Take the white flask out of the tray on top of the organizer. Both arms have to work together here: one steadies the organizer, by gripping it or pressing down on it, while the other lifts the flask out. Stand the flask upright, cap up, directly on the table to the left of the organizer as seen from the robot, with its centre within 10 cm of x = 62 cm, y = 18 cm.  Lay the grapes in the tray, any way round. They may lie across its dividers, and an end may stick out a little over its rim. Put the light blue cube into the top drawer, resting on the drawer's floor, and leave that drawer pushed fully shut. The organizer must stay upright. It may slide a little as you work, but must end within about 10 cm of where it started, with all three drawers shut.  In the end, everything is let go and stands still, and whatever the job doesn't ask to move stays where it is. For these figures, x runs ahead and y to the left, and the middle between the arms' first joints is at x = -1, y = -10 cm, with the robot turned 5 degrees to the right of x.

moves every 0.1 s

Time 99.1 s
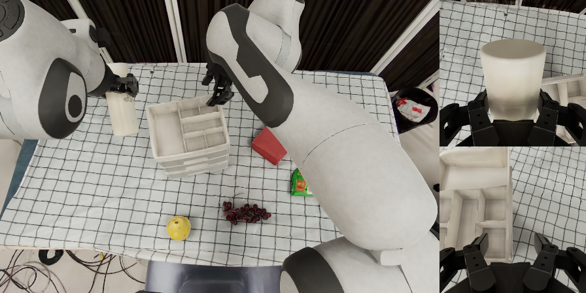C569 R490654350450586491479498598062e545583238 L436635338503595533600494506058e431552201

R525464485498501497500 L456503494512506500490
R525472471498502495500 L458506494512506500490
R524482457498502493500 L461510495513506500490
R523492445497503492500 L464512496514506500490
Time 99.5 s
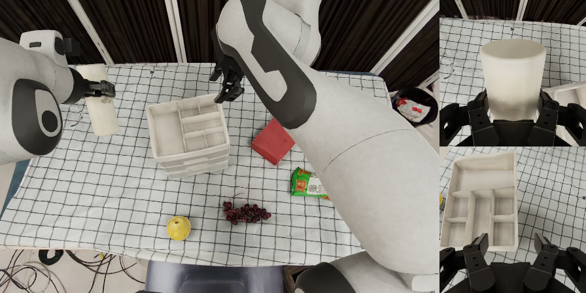C569 R496646346451587492480498598062e547576233 L423636339507589545600493500058e430551198

R518497453498502493500 L476510495510505500490
R519500452499503492500 L483514495510505500490
R520502450500504491500 L489516496511506500490
R523503445500504491500 L490519498513507500490
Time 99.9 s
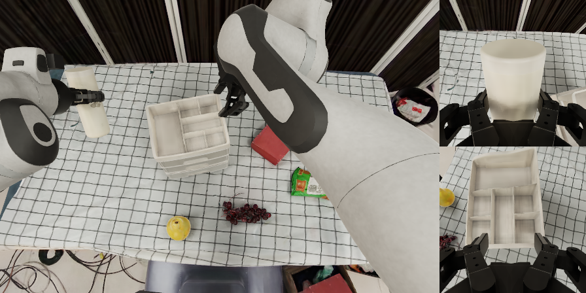C569 R499645335455589492482500598062e548568224 L415639339510583555599491495058e429551198

R519502454500504492500 L493517497510505500490
R519500455500504492500 L496519499509505501490
R519500456501504492500 L499520502509505501490
R519501455501504492500 L501522504510506501490
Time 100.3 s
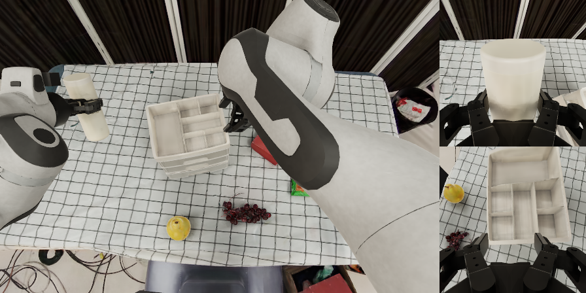C569 R502646325458591493484500599062e548561213 L413644338514576563599491490058e428552198

R520501453500504492500 L500526505510506501490
R520501452500505491500 L501528505510506501490
R520500452501505491500 L502528507511505502490
R519500452501505491500 L504526510511505502490
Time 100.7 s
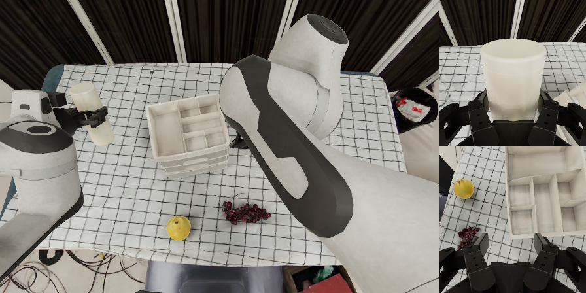C569 R506646315462592494486501599062e549556205 L414651336518570569598490485058e428552202

R518500451501505492500 L504525512511505502490
R519500448501505491500 L506527514512506501490
R519501445501505491500 L507529515514507500490
R520501443501505490500 L507531515516508500490
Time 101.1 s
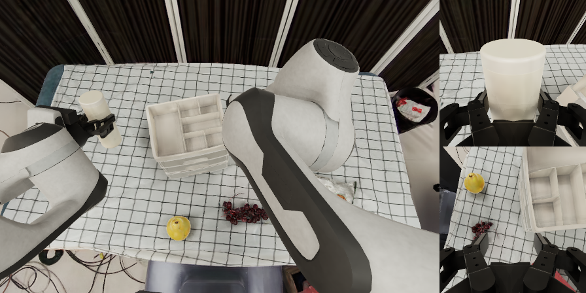C569 R510646302467594495489501599062e550553191 L416660336521561577598493479058e427553208

R516500455501504492500 L504523514512506500490
R516503455502505491500 L503524513512506500490
R517506454502505491500 L504526511513506500490
R518510449502505490500 L506529510516507499490
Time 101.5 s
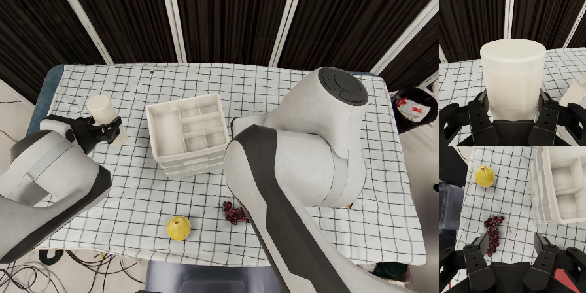C569 R514647290472596496491501600062e550551180 L417667339525551582596495473058e426555214

R514508458502504492500 L505525506512505499490
R514515461502505491500 L505528505511505499490
R514523463502506490500 L506529505512505499490
R515531462502506488500 L508532506514506499490
